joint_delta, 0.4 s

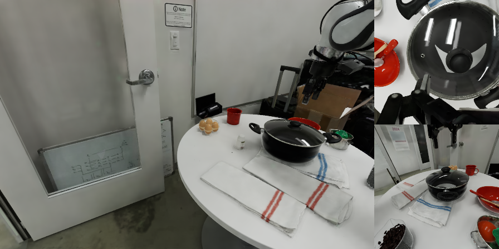R joints -5 25 -6 -111 2 139 -12, 624 -112 256, 3 -3 -100, -2 100 -3, 83. Camera 343 711 515, 72 -52 -47, -58 -81 2

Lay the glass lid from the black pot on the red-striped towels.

R497561509558518483505500
